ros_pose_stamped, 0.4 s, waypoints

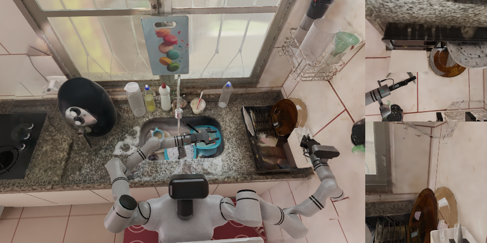R 336 -660 222, 91 -20 -36, -18 -98 10, 14. L 371 -178 227, 14 -99 0, 99 14 -1, 40. Camera -108 20 1150, 53 -3 -85, -5 -100 0
right_pose: {position: {x: 0.3357, y: -0.6601, z: 0.2224}, orientation: {x: 0.824, y: -0.047, z: 0.557, w: 0.093}}
right_gripper: {position: 0.0139}
left_pose: {position: {x: 0.3711, y: -0.1781, z: 0.2268}, orientation: {x: 0.463, y: 0.536, z: -0.464, w: 0.532}}
left_gripper: {position: 0.0399}

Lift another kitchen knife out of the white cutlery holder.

right_pose: {position: {x: 0.3367, y: -0.6612, z: 0.2231}, orientation: {x: 0.824, y: -0.044, z: 0.557, w: 0.095}}
right_gripper: {position: 0.0000}
left_pose: {position: {x: 0.3709, y: -0.1781, z: 0.2268}, orientation: {x: 0.463, y: 0.536, z: -0.464, w: 0.533}}
left_gripper: {position: 0.0398}
